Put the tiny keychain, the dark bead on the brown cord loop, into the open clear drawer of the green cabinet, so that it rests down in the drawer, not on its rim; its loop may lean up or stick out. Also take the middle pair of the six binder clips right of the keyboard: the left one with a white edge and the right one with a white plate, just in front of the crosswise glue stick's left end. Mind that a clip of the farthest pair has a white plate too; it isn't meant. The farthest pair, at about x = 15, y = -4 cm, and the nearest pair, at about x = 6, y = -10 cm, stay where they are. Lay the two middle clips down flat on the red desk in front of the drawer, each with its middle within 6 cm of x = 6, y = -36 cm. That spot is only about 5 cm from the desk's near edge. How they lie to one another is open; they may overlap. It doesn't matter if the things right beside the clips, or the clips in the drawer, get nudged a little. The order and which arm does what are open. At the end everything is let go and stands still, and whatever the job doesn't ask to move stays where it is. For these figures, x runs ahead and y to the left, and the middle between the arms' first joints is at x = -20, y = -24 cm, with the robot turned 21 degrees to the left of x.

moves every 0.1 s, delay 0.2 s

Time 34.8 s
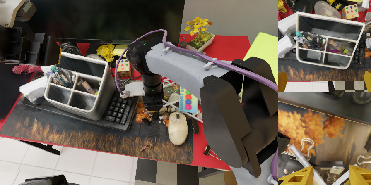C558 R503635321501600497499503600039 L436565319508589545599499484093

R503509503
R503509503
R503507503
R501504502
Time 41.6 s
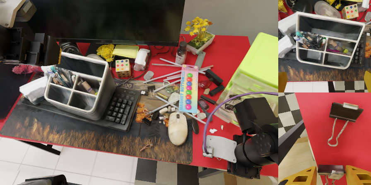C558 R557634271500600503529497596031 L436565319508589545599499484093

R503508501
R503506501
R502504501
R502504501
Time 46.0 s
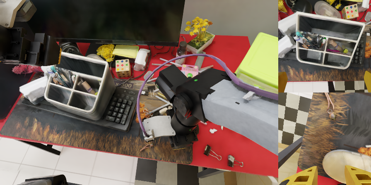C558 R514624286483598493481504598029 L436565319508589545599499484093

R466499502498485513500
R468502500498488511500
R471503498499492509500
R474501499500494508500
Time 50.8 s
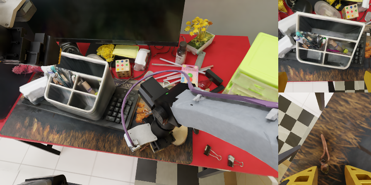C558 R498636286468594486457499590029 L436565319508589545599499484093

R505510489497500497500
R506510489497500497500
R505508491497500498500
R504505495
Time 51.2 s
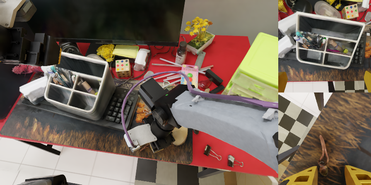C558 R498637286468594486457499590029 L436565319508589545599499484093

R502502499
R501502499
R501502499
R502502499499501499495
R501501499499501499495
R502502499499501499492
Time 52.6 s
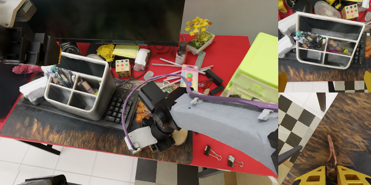C558 R498639285469594485457500590010 L436565319508589545599499484093

R503501498499500499495
R503501498499500499506
R503501498
R503501498
R503501498
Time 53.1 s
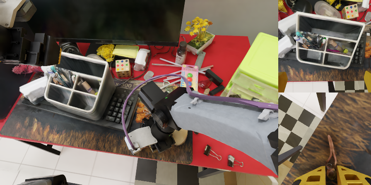C558 R498639285469594485457500590009 L436565319508589545599499484093

R502501497
R502501497
R502501497
R503501498
R503493498499504499500
R502486498499507499500
R504471498500512499500
R505455499501517500500
R508444504503521502500
R510438510506523504500
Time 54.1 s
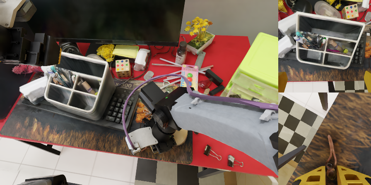C558 R500638283471594483462505592009 L436565319508589545599499484093

R509447512506526505500
R509456514506529505500
R507463514507530505500
R508466513507531505500
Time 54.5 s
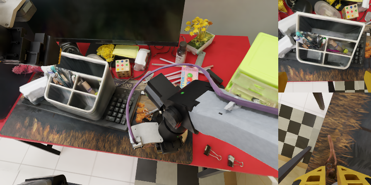C558 R504625282470595490481504598009 L436565319508589545599499484093

R510467513507531505500
R510466515508532505500
R512465516508532505500
R513464515508532505500
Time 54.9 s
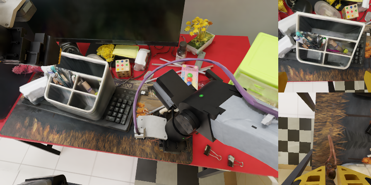C558 R507619283469595500508502600009 L436565319508589545599499484093

R515463516508532506500
R516463515508532506500
R516464515509532505500
R516464515509532505500
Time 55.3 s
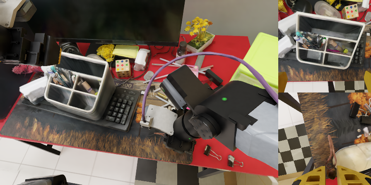C558 R512613284471595511535500594009 L436565319508589545599499484093

R517464516510532505500
R517463517510532506500
R517462519511532506500
R517461520512532506500
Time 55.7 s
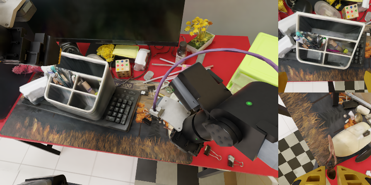C558 R518609284477596518560499580009 L436565319508589545599499484093

R517459521514532506500
R517458521515532507500
R519457522515532507500
R521458522515532507500
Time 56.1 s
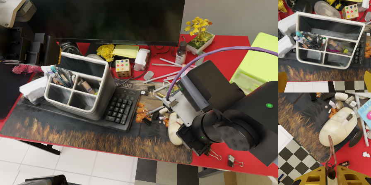C558 R524606285485596524579497561009 L436565319508589545599499484093

R524459522515532506500
R525461521515532506500
R526462521515532506500
R527464520516532505500
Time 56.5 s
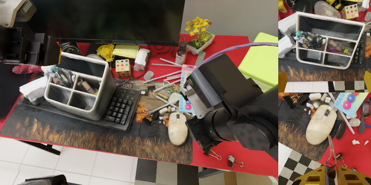C558 R531602286494595529593495536009 L436565319508589545599499484093

R528466520516532505500
R529467519516532505500
R529468520516532505500
R529468520517531504500
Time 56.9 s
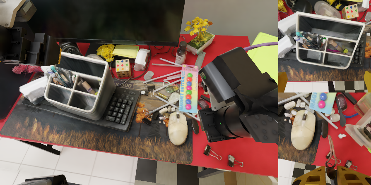C558 R540601288504595531599493508009 L436565319508589545599499484093

R529469520517531503500
R529471520517530503500
R522472518516523503500
R519473518515520502500
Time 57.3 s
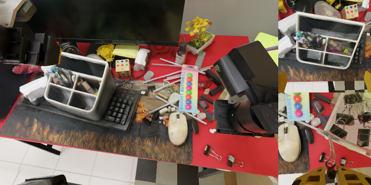C558 R548600289514594531598492480009 L436565319508589545599499484093

R517474518515518502500
R517474518514518501500
R513475517513513501500
R511476517513512500500
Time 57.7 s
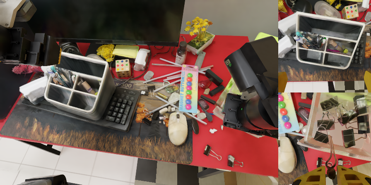C558 R554599290519593531592493462010 L436565319508589545599499484093

R511476517513511500500
R513476517513512500500
R512476517513511500500
R511476517513511500500
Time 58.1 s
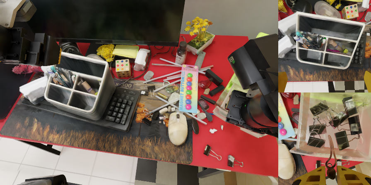C558 R557599291523593529588493454010 L436565319508589545599499484093

R511477516513511500500
R510477516513509500500
R508477515513507500500
R506477515513505500500
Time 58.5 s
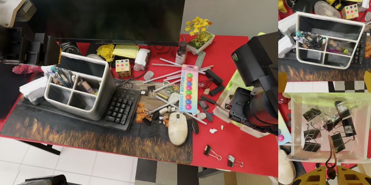C558 R559598291525593528585493447010 L436565319508589545599499484093

R505477515512504500500
R505477515512504500500
R504477515512504500500
R503480514511503500500
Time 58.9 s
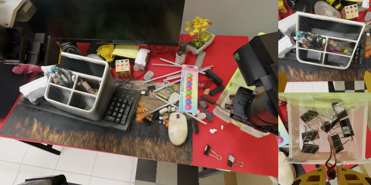C558 R560598291525593528583494445010 L436565319508589545599499484093

R502485509509502500500
R502490506506501500500
R500492505505501500500
R499495506504500501500
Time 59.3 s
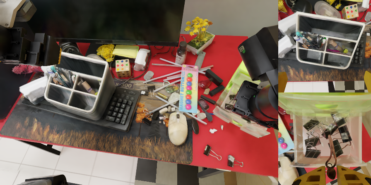C558 R561595293527591532582496443010 L436565319508589545599499484093

R499498505
R498499503
R498500501
R498501500
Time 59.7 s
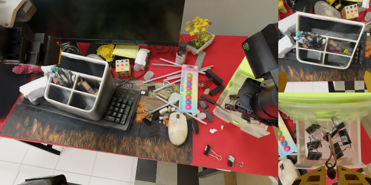C558 R561593294527589535581498442010 L436565319508589545599499484093

hold
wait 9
R501508501
R502514503
R503521505
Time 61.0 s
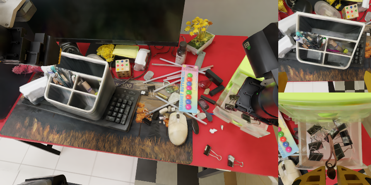C558 R561593295527589536581499442010 L436565319508589545599499484093

R505525506
R506527508
R506525509
R504520508
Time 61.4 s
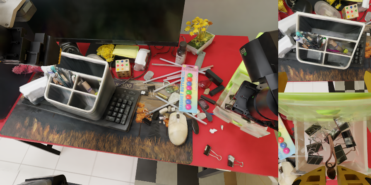C558 R561598296527589536581500441009 L436565319508589545599499484093

R503518508
R503518507
R504520506
R504520505497500499500
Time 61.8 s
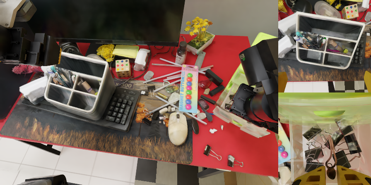C558 R562602297526589538581501442009 L436565319508589545599499484093

R503516504497499499500
R503516503497499499500
R503517503497499499500
R504518502497500499500
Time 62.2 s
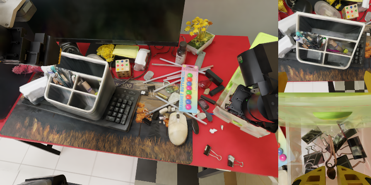C558 R563605299526589538581501442009 L436565319508589545599499484093

R503516501496500499500
R503513501497500499500
R502511500497500499500
R502511499497499499500
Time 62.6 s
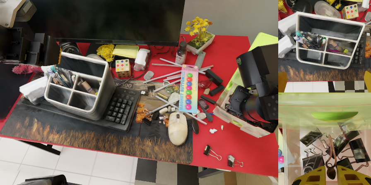C558 R563607300526588539581501442009 L436565319508589545599499484093

R503511499496499499500
R503511498496500499500
R502509499497500499500
R501506499
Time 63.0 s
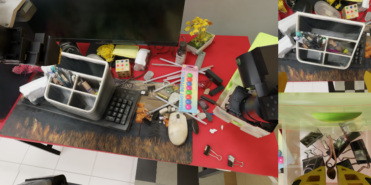C558 R563608300526589538581501442009 L436565319508589545599499484093

R501502499
hold
hold
R500500500499500500515
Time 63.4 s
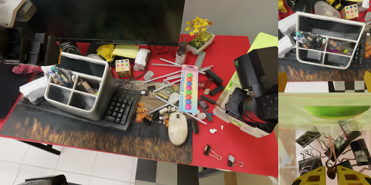C558 R564609299527589536581499442009 L436565319508589545599499484093

R500500500500500500515
R500500500500500500510
hold
hold
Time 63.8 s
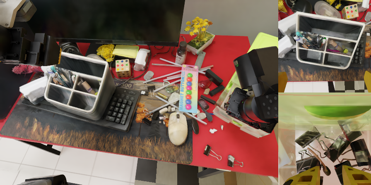C558 R564610299527589536582499442023 L436565319508589545599499484093

hold
R499491498
R499483497
R498469494
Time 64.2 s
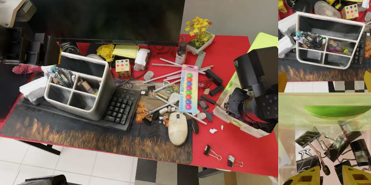C558 R564610299527589536582499442023 L436565319508589545599499484093

R496455492
R495449490
R496451485
R497462482
R498469481497502499500
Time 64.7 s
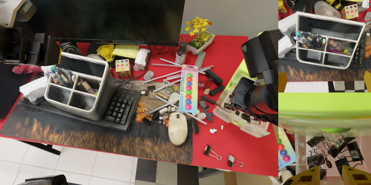C558 R563599301526588538582501443023 L436565319508589545599499484093

R500480483497502499500
R500485486
R501490488
R501490491
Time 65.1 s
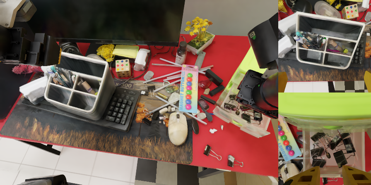C558 R562592299526589537582500443023 L436565319508589545599499484093

R500489493
R500489493
R501490495
R502492496
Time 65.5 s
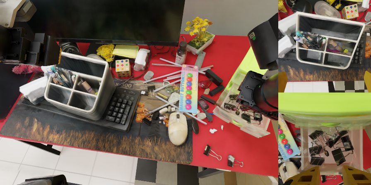C558 R562591298526590536582499443023 L436565319508589545599499484093

R502496498
hold
hold
hold
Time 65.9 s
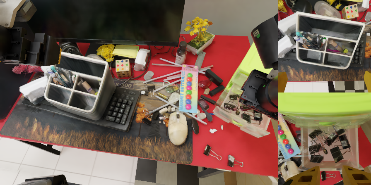C558 R562589296527589537581499442023 L436565319508589545599499484093

hold
hold
hold
hold
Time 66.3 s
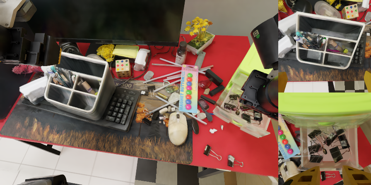C558 R562589296527589536581499441023 L436565319508589545599499484093

hold
hold
hold
hold
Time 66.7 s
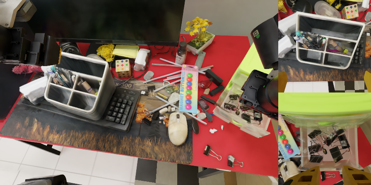C558 R562589296527589536581499441023 L436565319508589545599499484093

hold
hold
hold
hold
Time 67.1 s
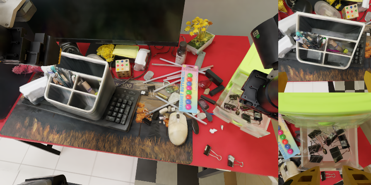C558 R562589296527589536581499441023 L436565319508589545599499484093

done
